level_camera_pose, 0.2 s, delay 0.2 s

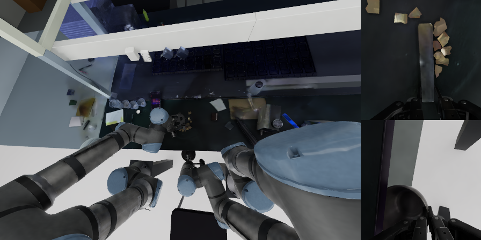R -75 817 -55, -4 97 24, 16 25 -96, 5. L -174 767 151, 0 100 0, 28 0 -96, 23. Camera 782, -16 95 26, 99 17 0
R481704236496597524516525404005 L457692288500600500528500404023

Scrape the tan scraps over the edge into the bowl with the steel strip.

R481704236496597524516525404000 L460692276500600500523500403022
